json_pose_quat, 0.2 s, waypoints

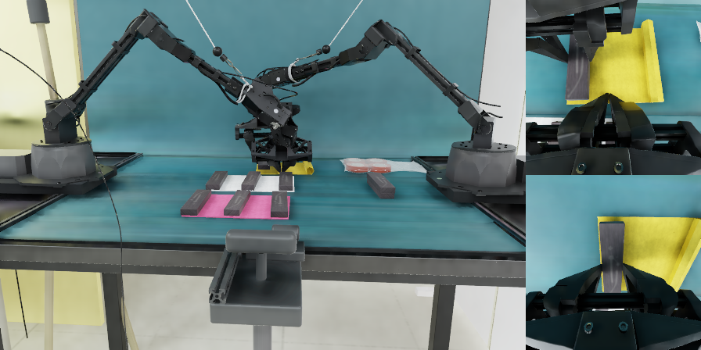R 240 20 26, -1 -3 -100, 7 -100 3, 32. L 174 -31 15, 71 1 -70, 3 -100 2, 0. Camera -936 -62 265, 97 7 -23, 7 -100 0
{"right": {"position": [0.240, 0.020, 0.026], "rotation": [0.013, 0.999, 0.036, -0.005], "gripper": 0.032}, "left": {"position": [0.174, -0.031, 0.015], "rotation": [0.002, 0.922, 0.017, 0.387], "gripper": 0.000}}

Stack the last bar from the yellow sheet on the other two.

{"right": {"position": [0.260, 0.003, 0.058], "rotation": [0.010, 0.999, 0.032, -0.002], "gripper": 0.015}, "left": {"position": [0.175, -0.027, 0.010], "rotation": [-0.008, 0.924, 0.018, 0.383]}}
